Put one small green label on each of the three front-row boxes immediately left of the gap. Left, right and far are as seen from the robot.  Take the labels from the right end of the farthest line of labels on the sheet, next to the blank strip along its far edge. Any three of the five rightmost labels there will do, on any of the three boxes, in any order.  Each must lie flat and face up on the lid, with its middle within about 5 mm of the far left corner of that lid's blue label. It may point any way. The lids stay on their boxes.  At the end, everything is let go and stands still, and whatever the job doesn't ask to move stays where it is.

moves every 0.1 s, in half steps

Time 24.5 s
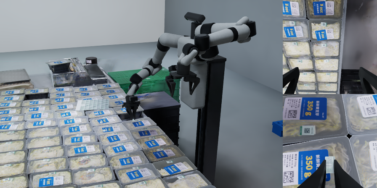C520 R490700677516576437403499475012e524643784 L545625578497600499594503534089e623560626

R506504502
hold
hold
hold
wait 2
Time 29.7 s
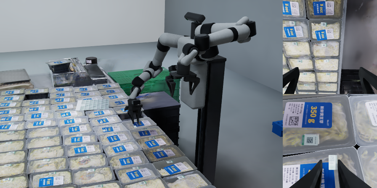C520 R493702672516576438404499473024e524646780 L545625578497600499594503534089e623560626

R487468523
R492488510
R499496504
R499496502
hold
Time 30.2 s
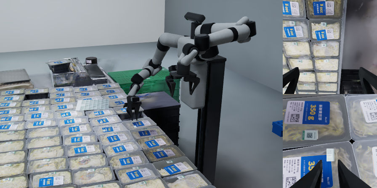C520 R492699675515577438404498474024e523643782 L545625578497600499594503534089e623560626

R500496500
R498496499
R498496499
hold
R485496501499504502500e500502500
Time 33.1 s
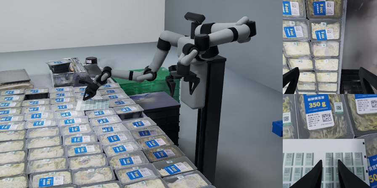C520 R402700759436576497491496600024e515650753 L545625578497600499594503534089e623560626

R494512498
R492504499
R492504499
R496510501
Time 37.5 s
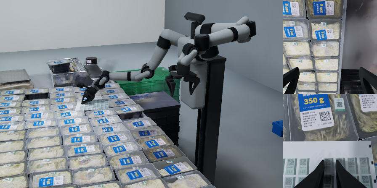C520 R399706759435576498492495600016e511646751 L545625578497600499594503534089e623560626

R503504499500500500495
R504504501500500500495
R501502503500500500495
R501502503501500498495
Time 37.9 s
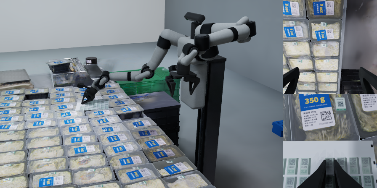C520 R399706758435576498491495600012e511646751 L545625578497600499594503534089e623560626

R501502503501500498495
R502502501500500500509
R500496500
R497492501
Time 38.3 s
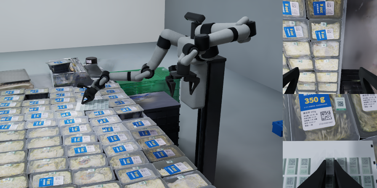C520 R399706758435576498492495600012e511646751 L545625578497600499594503534089e623560626

R497484501
R496476501
R494464500
R489452500
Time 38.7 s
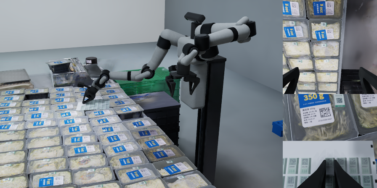C520 R401705759438578499492496600012e512647751 L545625578497600499594503534089e623560626

R489442494501496504500
R492440486501492504500
R499444474500484506500
R505448468501480504500
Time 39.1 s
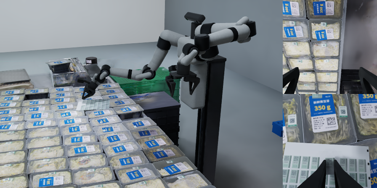C520 R402696756437578494485495599012e514649754 L545625578497600499594503534089e623560626

R503466480501488504500
R496478494
R492484499
R491480497
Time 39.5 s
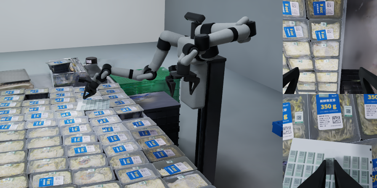C520 R403695755438578493483495598012e515650755 L545625578497600499594503534089e623560626

R489478496
R489478496
R491484497
R492486497
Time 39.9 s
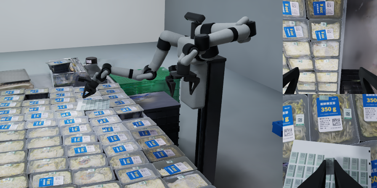C520 R402694754437577493482495598012e515650755 L545625578497600499594503534089e623560626

R494490498
hold
hold
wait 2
R499498491500498500500e500498500
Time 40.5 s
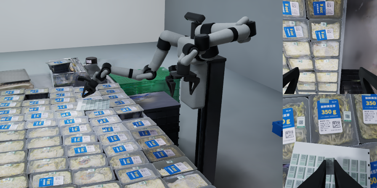C520 R402693754436577492482495598012e515650755 L545625578497600499594503534089e623560626

R499496468502490501500e500500500
R499490432505478504500e500500500
R502484396506468507500e502502501
R513486371508462507500e502502501
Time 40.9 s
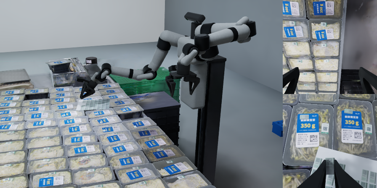C520 R402690737436575483465491593012e515650755 L545625578497600499594503534089e623560626

R532494350509454505500e506504502
R554500328507448505500e508506501
R581508319508444503500e509506503
R610520315506440500500e511506504
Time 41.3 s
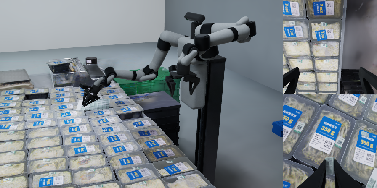C520 R415689700444574462432485572012e516650756 L545625578497600499594503534089e623560626

R638526320505438498500e513508505
R662532336503438497500e514508507
R681534353502438494500e516508508
R691534378501442492500e516506508
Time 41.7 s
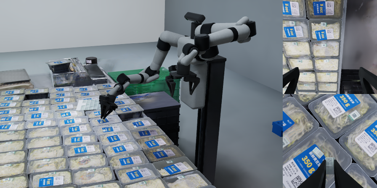C520 R450695665469576443407487533012e519652757 L545625578497600499594503534089e623560626

R693530402500446489500e516506510
R687524426500452489500e514504509
R670520449500460489500e514504509
R642514467499466491500e512504509
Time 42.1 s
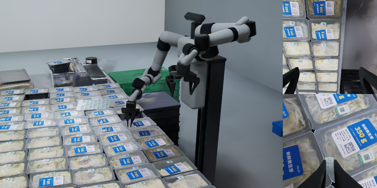C520 R488699650496577436400495500012e521652758 L545625578497600499594503534089e623560626

R604510483499476491500e508502507
R560506492499486496500e505502504
R522502497e504502501
R506500500
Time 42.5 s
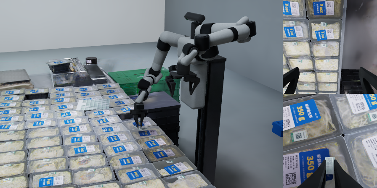C520 R499700648504576436400498491012e522652759 L545625578497600499594503534089e623560626

hold
hold
R502504501
hold
hold
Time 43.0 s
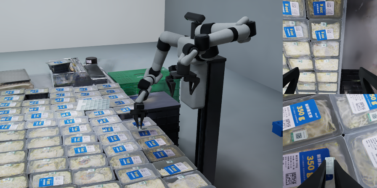C520 R499700648504576436400498491012e522653759 L545625578497600499594503534089e623560626

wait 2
R504508489
R508514479
R508514477
R505510481
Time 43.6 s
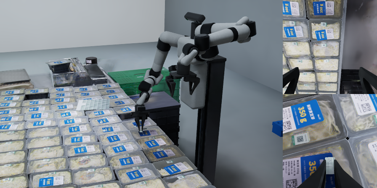C520 R501702645505577436400498490012e523654756 L545625578497600499594503534089e623560626

R499508485
R498508487
R500508489
R500508489
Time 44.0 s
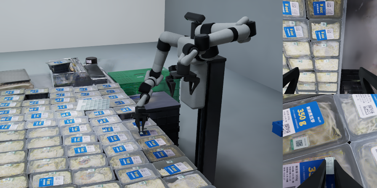C520 R501704643505577436401499490012e523654754 L545625578497600499594503534089e623560626

R500508489
R497508490
R498504493
R497502497
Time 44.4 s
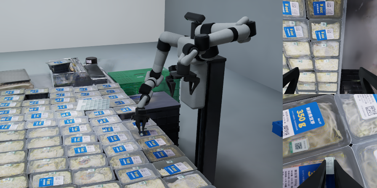C520 R502705642505577436401499490012e524655753 L545625578497600499594503534089e623560626

R497500497
R496502499
R496502499
R496502499
hold
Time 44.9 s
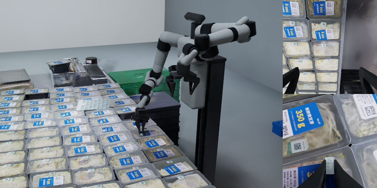C520 R501705641505577436400498491012e524655753 L545625578497600499594503534089e623560626

hold
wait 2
R496502499
R493502495
R491502497
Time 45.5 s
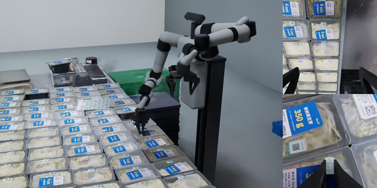C520 R501706641505577436400498491012e524655752 L545625578497600499594503534089e623560626

R489500496
R489500496
R491500495
R493498495
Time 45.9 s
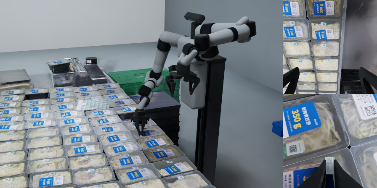C520 R501707640504577436400498491012e524655751 L545625578497600499594503534089e623560626

R494496498
R494496500
R496496501
R494496500
R494496500
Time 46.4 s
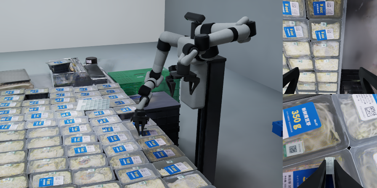C520 R500707640505577436400498490012e523655751 L545625578497600499594503534089e623560626

R496498501
hold
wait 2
R500504500
R500506500
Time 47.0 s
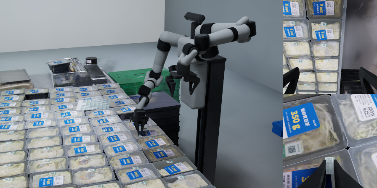C520 R500707640505577436401498490012e523655751 L545625578497600499594503534089e623560626

R499506502500502500514
R500502500500502500513
R502502501500500500507
R504502499
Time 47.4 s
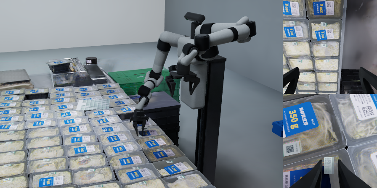C520 R499707640504577436400498491024e523655751 L545625578497600499594503534089e623560626

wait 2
R502496501
R502492501
R500480506
R498468510
R497458520
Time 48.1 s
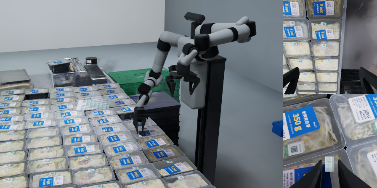C520 R500702641504576435400497491024e523654752 L545625578497600499594503534089e623560626

R497458531
R496474522
R494492511
hold
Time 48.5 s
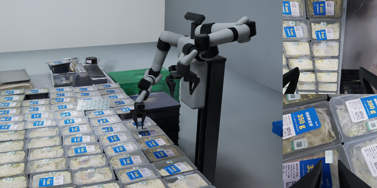C520 R499698644504576435401497490024e522653755 L545625578497600499594503534089e623560626

hold
hold
hold
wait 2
R491500501500502500500e501500498
